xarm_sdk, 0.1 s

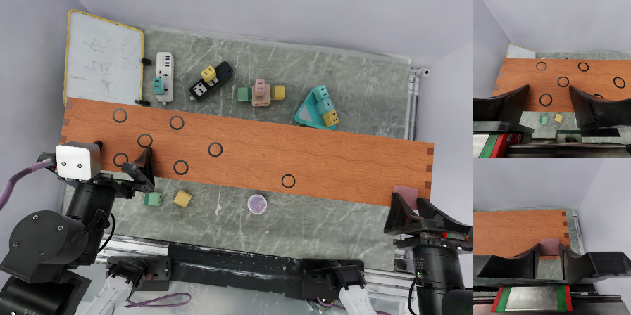R 258 -312 389, 93 -14 -34, -14 -99 2, 44. L 343 215 387, 93 -9 -35, -10 -100 0, 91. Camera 298 8 853, 7 -1 -100, 2 -100 1
right.set_servo_cartesian([258.4, -312.5, 388.8, 176.6, -69.9, -4.8])
right.set_gripper_position(403)
left.set_servo_cartesian([342.9, 215.4, 387.2, 179.9, -69.7, -5.4])
left.set_gripper_position(843)

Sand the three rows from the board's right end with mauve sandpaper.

right.set_servo_cartesian([242.7, -339.4, 353.3, 169.1, -61.4, 2.0])
right.set_gripper_position(267)
left.set_servo_cartesian([333.7, 218.4, 359.1, 182.8, -64.6, -8.3])
left.set_gripper_position(847)
